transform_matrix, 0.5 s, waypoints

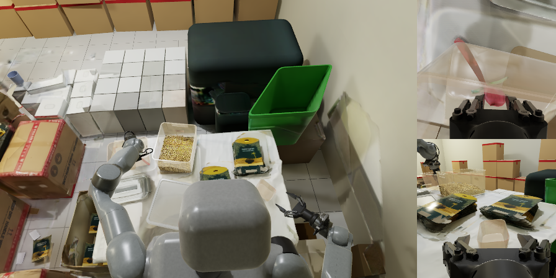R 337 -385 91, 71 64 -30, 67 -74 0, 88. L 693 429 15, 35 23 -91, -40 91 8, 39. Camera -81 -16 1346, 54 -1 -84, -5 -100 -2
right matrix: 0.227 0.669 0.708 0.337 0.204 -0.744 0.637 -0.385 0.952 0.000 -0.305 0.091; gripper: 0.088
left matrix: -0.846 -0.402 0.350 0.693 -0.339 0.912 0.229 0.429 -0.411 0.075 -0.908 0.015; gripper: 0.039

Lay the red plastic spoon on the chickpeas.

right matrix: 0.226 0.669 0.708 0.337 0.206 -0.743 0.637 -0.385 0.952 0.002 -0.306 0.091; gripper: 0.089
left matrix: -0.849 -0.402 0.344 0.698 -0.340 0.912 0.228 0.430 -0.406 0.076 -0.911 0.164; gripper: 0.029
